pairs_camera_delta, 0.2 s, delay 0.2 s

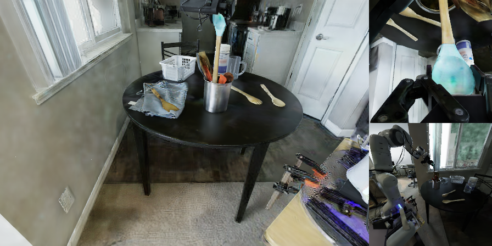R 136 -394 690, 40 25 89, -81 -35 46, 59. Camera 462, 2 -83 -56

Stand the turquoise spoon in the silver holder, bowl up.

position x=-10 y=+77 z=+38 rotation rx=+2.4 ry=-0.4 rz=-2.0 grip=-41
